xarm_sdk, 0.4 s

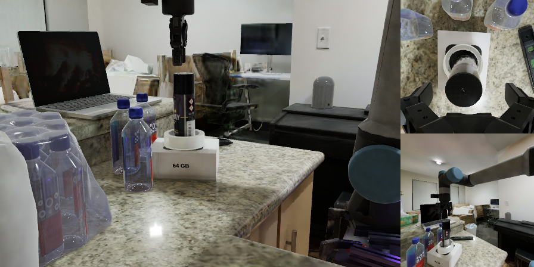R 481 -11 267, 0 -1 -100, 15 -99 1, 85. Camera 246 921 325, 19 -95 -24, -98 -19 0
arm.set_servo_cartesian([480.7, -11.0, 266.5, 179.7, 0.3, 8.6])
arm.set_gripper_position(849)

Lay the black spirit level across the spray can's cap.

arm.set_servo_cartesian([500.5, -27.4, 292.9, 179.7, 0.3, 8.6])
arm.set_gripper_position(850)
